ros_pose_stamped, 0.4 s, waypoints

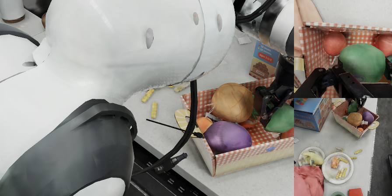R 737 -243 101, 2 3 -100, -81 58 0, 61. Camera 154 -315 632, 61 42 -67, 56 -83 0
pose: {position: {x: 0.7365, y: -0.2434, z: 0.1007}, orientation: {x: -0.457, y: 0.889, z: 0.008, w: 0.018}}
gripper: {position: 0.0613}

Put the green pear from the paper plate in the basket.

pose: {position: {x: 0.7391, y: -0.2367, z: 0.0750}, orientation: {x: -0.458, y: 0.888, z: 0.016, w: 0.028}}
gripper: {position: 0.0217}
